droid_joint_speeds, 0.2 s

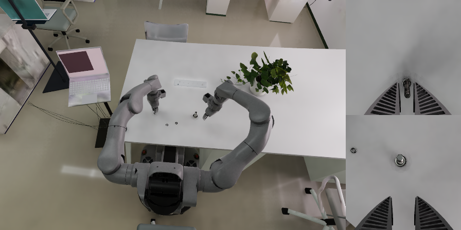R joints 39 -43 -138 -92 103 -58 10, 533 -244 129, 11 8 -99, 65 -76 0, 43. L joints -17 2 146 -46 -91 51 -44, 600 150 43, 0 0 -100, -80 -60 0, 26. Camera -170 -23 1293, 51 2 -86, 8 -100 3

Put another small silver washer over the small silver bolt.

[0.00, 0.00, 0.00, 0.00, 0.00, 0.00, 0.00, 0.64, -0.18, 0.04, 0.00, -0.14, -0.01, 0.06, -0.04, 0.78]
